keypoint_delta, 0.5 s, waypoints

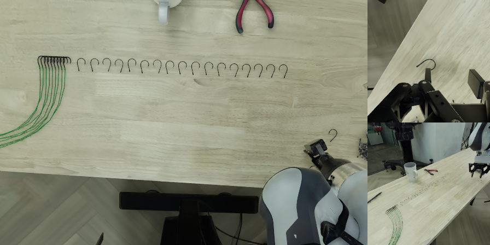R 274 718 -194, 1 100 -1, -49 1 87, 54. Camera 751, -2 99 -15, 100 2 0

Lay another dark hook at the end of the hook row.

R512507468509501502487500499
